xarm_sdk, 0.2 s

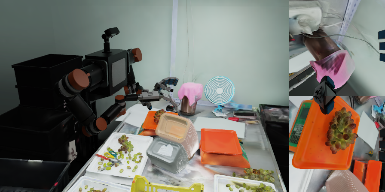R 403 -38 214, 10 12 -99, -99 15 -8, 140, tips -101 -34 149, -163 -199 128, -133 -217 126, -104 -234 124. L 388 476 200, 92 -2 -39, 1 100 -2, 144, tips -105 36 147, -157 205 127, -127 221 126, -94 234 127. Camera 900 -1678 935, -32 88 -34, 94 34 0
right.set_servo_cartesian([402.7, -38.1, 214.1, -175.2, 7.4, -98.0])
right.set_gripper_position(836)
right.move_thumb(-101.4, -34.1, 149.5)
right.move_index(-162.8, -199.1, 128.0)
right.move_middle(-133.2, -216.8, 126.0)
right.move_ring(-103.8, -234.5, 124.1)
left.set_servo_cartesian([388.5, 476.1, 200.2, -177.2, 67.2, -178.0])
left.set_gripper_position(846)
left.move_thumb(-104.5, 35.6, 147.0)
left.move_index(-157.0, 204.8, 126.9)
left.move_middle(-126.7, 221.3, 126.2)
left.move_ring(-94.3, 234.1, 126.9)

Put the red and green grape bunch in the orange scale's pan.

right.set_servo_cartesian([399.6, -40.2, 228.0, -175.2, 7.5, -98.0])
right.set_gripper_position(848)
right.move_thumb(-101.3, -34.2, 149.4)
right.move_index(-162.3, -198.4, 128.5)
right.move_middle(-132.6, -216.0, 126.6)
right.move_ring(-103.2, -233.7, 124.6)
left.set_gripper_position(847)
left.move_thumb(-104.6, 35.6, 147.0)
left.move_ring(-94.6, 234.5, 126.7)
